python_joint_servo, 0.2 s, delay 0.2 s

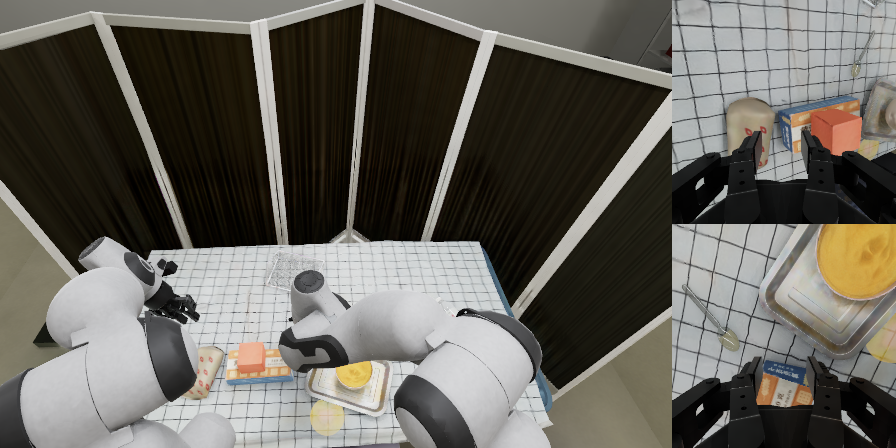R joints 22 1 16 -145 -1 149 65, 376 38 141, 5 3 -100, -95 -32 -5, 40. L joints 66 -4 -38 -137 -27 117 1, 416 381 207, -2 -42 -91, -3 -91 42, 36. Camera -102 -3 1133, 69 -3 -72, -1 -100 3
right.servo_j([0.378, 0.020, 0.274, -2.530, -0.021, 2.606, 1.129])
right.gripper.move(0.040)
left.servo_j([1.146, -0.067, -0.660, -2.383, -0.468, 2.048, 0.015])
left.gripper.move(0.036)

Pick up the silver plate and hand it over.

right.servo_j([0.291, -0.176, 0.043, -2.800, 0.153, 2.737, 0.402])
left.gripper.move(0.035)
